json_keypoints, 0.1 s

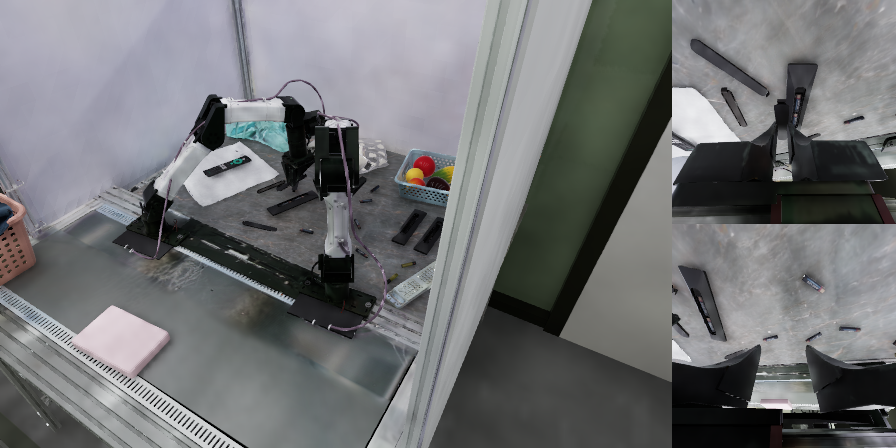R 252 -170 107, 19 3 -98, -32 -94 -9, 70. L 344 21 69, 5 -5 -100, -47 -88 2, 17. Camera -712 -644 902, 70 33 -64, 43 -90 0
{"right": {"points": [229.5, -172.9, 224.5, 266.4, -127.6, 110.5, 237.4, -212.0, 102.8]}, "left": {"points": [337.6, 27.2, 189.1, 335.2, 5.2, 69.7, 352.3, 37.6, 69.0]}}

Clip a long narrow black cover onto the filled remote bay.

{"right": {"points": [223.3, -173.5, 209.4, 257.3, -137.7, 91.2, 227.7, -222.4, 91.1]}, "left": {"points": [343.0, 32.1, 176.3, 334.7, 24.9, 56.4, 343.1, 43.1, 56.4]}}
